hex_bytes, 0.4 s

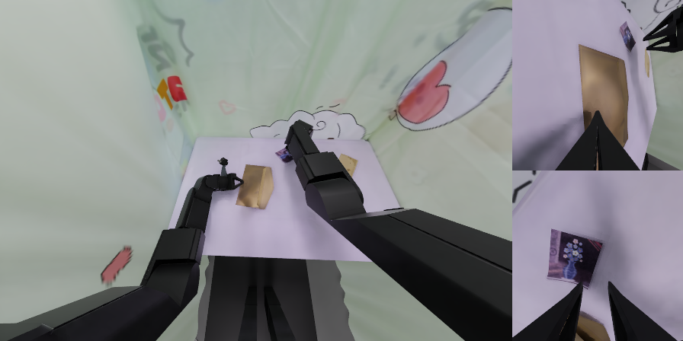R 189 572 421, 6 100 3, 76 -2 -65, 37. L -68 604 288, 73 61 32, 68 -70 -21, 0. Base. Camera 629, 0 87 50, 100 0 0

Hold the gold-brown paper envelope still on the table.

8168168027F180E804A0D7D77B88318127E4807FFF800800800
